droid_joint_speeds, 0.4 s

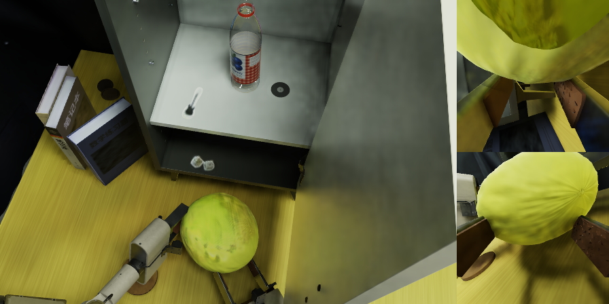R joints -83 73 -62 63 -62 -13, 285 -3 93, 78 62 5, 59 -72 -37, 84. L joints 75 53 -95 70 53 -26, 384 145 113, 87 -36 -35, -33 12 -94, 44. Camera 71 -28 1107, 45 8 -89, 18 -98 0

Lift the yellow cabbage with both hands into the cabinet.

[0.01, 0.12, 0.08, -0.04, -0.25, 0.01, 0.00, -0.06, -0.11, -0.18, -0.01, 0.02, 0.03, 0.48]
